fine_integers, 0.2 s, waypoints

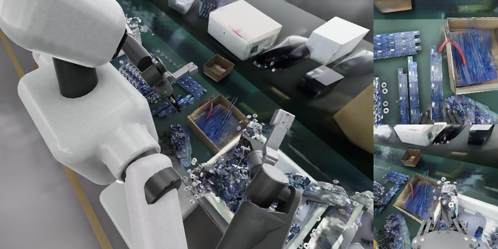R 342 -264 229, 63 45 -64, 40 -89 -22, 31. L 291 75 93, 25 -9 -96, -11 -99 6, 26. Camera -14 -338 807, 34 38 -86, 75 -66 0
34187,-26403,22879,-25141,-4106,-10711,3073,29107,7503,9260,30374,-1575,3965,2580

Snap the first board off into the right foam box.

34115,-25765,22857,-24800,-3823,-10612,2999,30885,6233,12500,29565,-2089,4776,0
